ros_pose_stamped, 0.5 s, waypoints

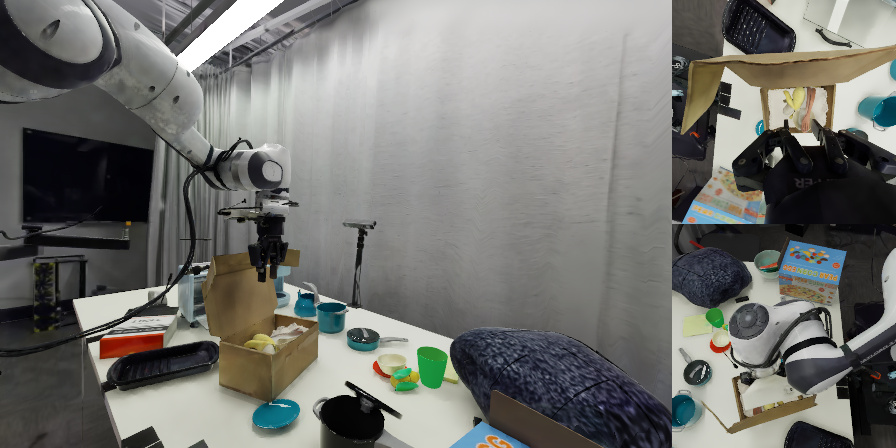R 589 228 264, -3 2 -100, 95 31 -2, 44. Camera 182 -407 444, 72 69 -4, 69 -72 4
pose: {position: {x: 0.5886, y: 0.2276, z: 0.2636}, orientation: {x: -0.588, y: -0.808, z: 0.001, w: 0.019}}
gripper: {position: 0.0441}

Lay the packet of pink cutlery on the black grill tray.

pose: {position: {x: 0.6159, y: 0.1937, z: 0.1957}, orientation: {x: -0.576, y: -0.817, z: -0.019, w: 0.027}}
gripper: {position: 0.0436}
